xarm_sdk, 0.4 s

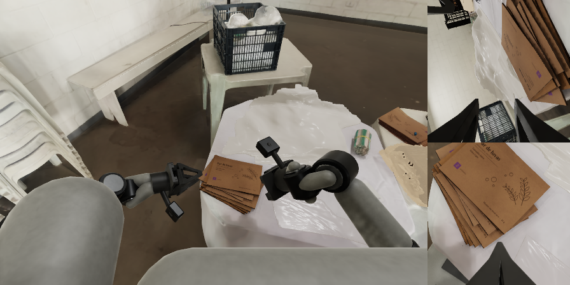R 401 -82 124, 48 29 -83, 51 -86 0, 0. L 430 114 109, 39 -87 -30, 9 36 -93, 35. Base. Camera 65 58 631, 70 1 -72, 0 -100 -1
right.set_servo_cartesian([401.4, -81.9, 124.1, -179.9, -34.0, 30.8])
right.set_gripper_position(0)
left.set_servo_cartesian([430.0, 114.5, 109.2, -107.7, 12.8, -160.1])
left.set_gripper_position(328)
base.move(0.0, 0.0, 0.0)

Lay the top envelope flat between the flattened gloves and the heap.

right.set_servo_cartesian([401.3, -81.9, 124.2, -179.9, -34.0, 30.8])
left.set_servo_cartesian([430.0, 114.4, 109.4, -107.7, 12.8, -160.1])
base.move(19.9, 2.5, 0.1)
